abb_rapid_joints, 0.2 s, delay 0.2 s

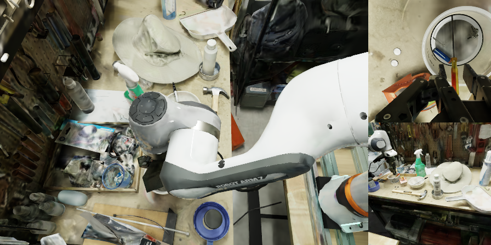R joints 8 15 -13 -117 2 132 60, 588 -44 91, -1 -1 -100, 92 39 -1, 30. Camera 508 162 790, 4 -45 -89, -100 -8 -1
MoveAbsJ [8.2,14.7,-12.8,-116.7,2.5,132.2,60.4], vmax, fine, tool0;
g_MoveTo 30.5;

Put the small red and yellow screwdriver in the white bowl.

MoveAbsJ [7.1,19.3,-11.9,-116.6,4.3,137.3,58.9], vmax, fine, tool0;
g_MoveTo 29.5;
